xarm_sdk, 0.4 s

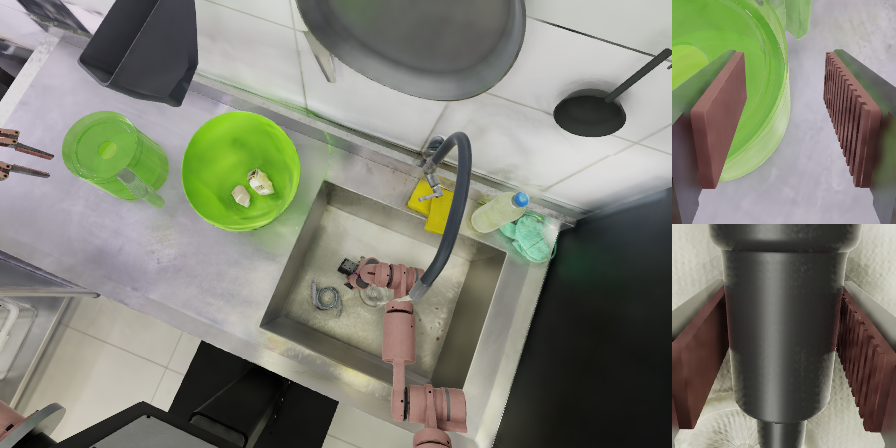R 465 -148 22, 3 17 -98, 98 -17 0, 37. L 382 510 478, 20 -57 -79, -94 -33 1, 31. Camera 357 -134 1175, 19 8 -98, 38 -92 0
right.set_servo_cartesian([465.0, -148.3, 21.7, 179.8, -10.0, 80.0])
right.set_gripper_position(387)
left.set_servo_cartesian([382.1, 510.0, 478.3, 179.5, -37.4, -70.2])
left.set_gripper_position(326)

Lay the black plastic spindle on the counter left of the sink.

right.set_servo_cartesian([457.9, -139.4, 68.3, 180.8, -8.4, 79.9])
right.set_gripper_position(0)
left.set_servo_cartesian([382.2, 510.2, 478.3, 179.5, -37.3, -70.2])
left.set_gripper_position(340)
